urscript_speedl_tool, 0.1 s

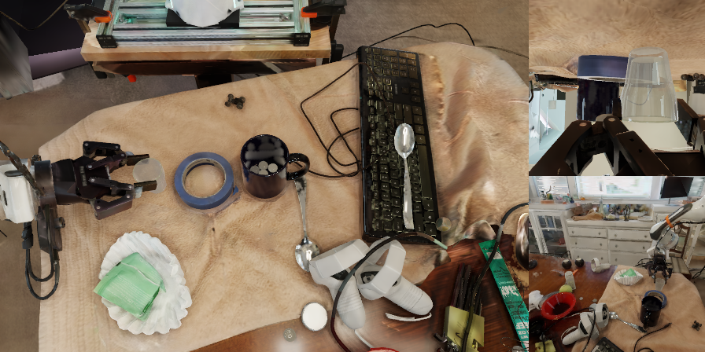R -200 574 299, 88 34 33, -36 2 93, 52. Camera 641, 1 89 45, 100 -1 0

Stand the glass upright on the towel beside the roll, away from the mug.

speedl(in_tool([-0.001, -0.008, -0.001, 0.03, 0.01, -0.03]), a=5)
rq_move(219)
